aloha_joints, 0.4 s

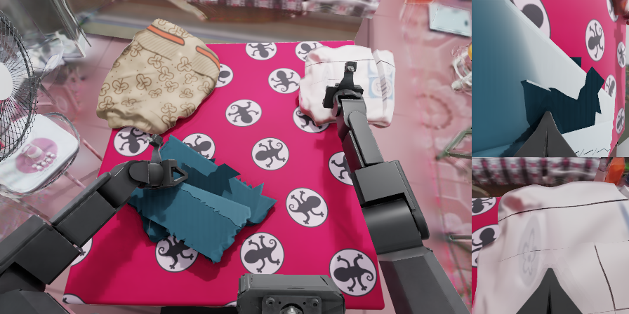R joints -46 12 24 -44 -26 -11 26, 720 -245 102, 87 -5 -49, -5 -100 0, 0. L joints 29 -49 -49 94 98 12 -44, 428 205 65, 30 -64 -71, -11 -76 64, 0. Camera 85 44 849, 46 2 -89, 3 -100 -1
[0.498, -0.857, -0.856, 1.634, 1.705, 0.215, -0.771, 0.00, -0.807, 0.203, 0.415, -0.772, -0.446, -0.193, 0.453, 0.00]

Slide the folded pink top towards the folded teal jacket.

[0.479, -0.872, -0.866, 1.600, 1.704, 0.229, -0.774, 0.00, -0.689, 0.181, 0.443, -0.937, -0.432, -0.218, 0.552, 0.00]
